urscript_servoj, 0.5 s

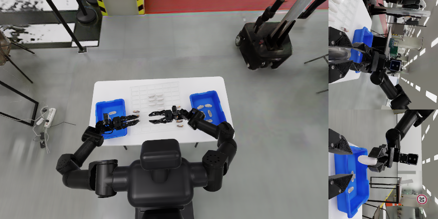R joints -47 -38 83 -78 -50 -26 43, 388 63 203, -3 99 -11, 100 3 0, 37. L joints -11 60 -40 -89 57 -20 -60, 377 155 230, 19 -98 -5, -97 -20 15, 22. Camera 6 -22 1328, 37 -2 -93, -5 -100 0
servoj([-0.8248, -0.6612, 1.4400, -1.3563, -0.8708, -0.4529, 0.7514]) # right
rq_move(165) # right
servoj([-0.1864, 1.0394, -0.7007, -1.5480, 0.9975, -0.3542, -1.0514]) # left
rq_move(201) # left

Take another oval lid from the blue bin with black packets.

servoj([-0.7432, -0.5322, 1.4015, -1.1781, -0.9276, -0.6200, 0.8381]) # right
rq_move(163) # right
servoj([-0.2867, 0.8517, -0.7114, -1.3688, 0.9567, -0.4433, -1.2435]) # left
rq_move(228) # left
